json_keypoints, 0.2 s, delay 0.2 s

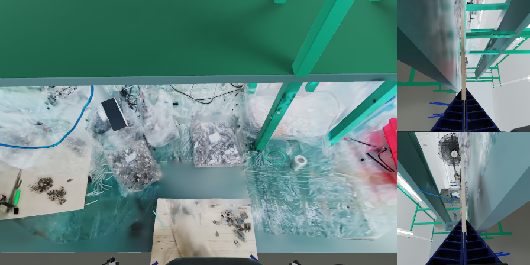R 153 -215 44, 81 58 -1, -1 0 -100, 3. L 132 145 45, 70 -72 -1, 1 0 100, 3. Camera 150 -2 984, 50 -1 -87, 0 -100 1
{"right": {"points": [55.6, -284.3, 45.8, 153.5, -214.6, 55.9, 153.1, -214.6, 32.7]}, "left": {"points": [48.3, 231.0, 45.7, 132.2, 145.0, 56.2, 131.9, 145.1, 32.9]}}

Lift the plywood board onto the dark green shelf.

{"right": {"points": [68.6, -282.0, 98.5, 165.8, -211.6, 108.5, 165.8, -211.7, 88.5]}, "left": {"points": [59.9, 231.5, 99.3, 143.5, 145.4, 108.6, 143.3, 145.4, 88.6]}}
